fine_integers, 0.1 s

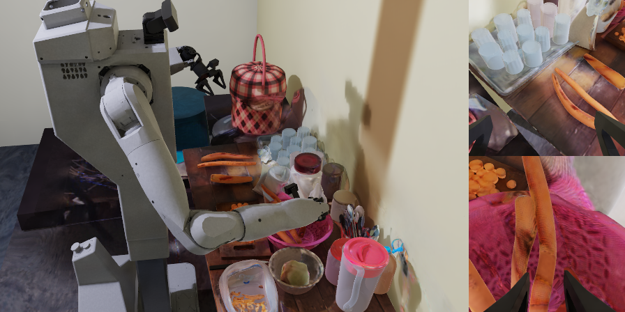R 538 -167 95, -20 72 -67, 93 36 10, 30. L 345 488 287, 57 -58 -58, -71 -71 1, 89. Camera 130 -1532 1316, 12 82 -56, 99 -14 0
53847,-16688,9515,-13226,-20233,-7103,3049,34527,48803,28668,23220,-9587,11925,8903

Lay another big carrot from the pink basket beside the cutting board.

53665,-16210,8754,-13618,-20167,-6902,3116,34521,48792,28651,23225,-9593,11911,8903
